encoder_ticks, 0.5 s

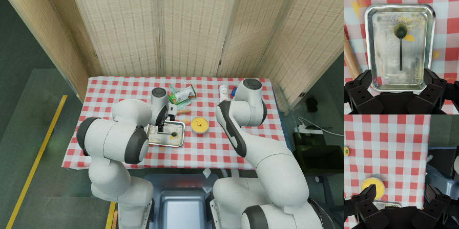R joints 0 -41 1 -154 1 113 44, 330 -244 309, 0 0 -100, -100 -2 0, 85. L joints -9 0 -9 -149 0 150 32, 426 115 128, 2 -1 -100, -100 8 -2, 85. Camera -182 40 1256, 51 1 -86, 2 -100 0
2047,1583,2057,293,2058,3338,2548,85,1948,2048,1951,356,2048,3754,2411,85

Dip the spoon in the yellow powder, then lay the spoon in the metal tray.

2047,1583,2057,293,2058,3338,2548,85,1955,2054,1942,358,2049,3740,2414,85
